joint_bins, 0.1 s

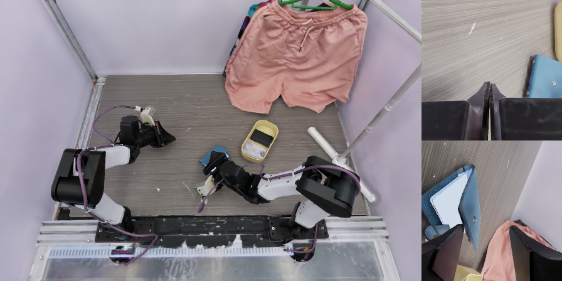R joints 61 88 25 32 15 -81, 244 -18 70, 62 60 -50, 36 34 87, 55. L joints -7 91 34 24 35 -20, 347 153 71, 61 -66 -44, -36 -72 59, 0. Camera -175 -11 949, 50 1 -87, -1 -100 -2

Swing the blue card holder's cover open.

125 131 134 125 125 126 159 128 128 128 128 128 128 0
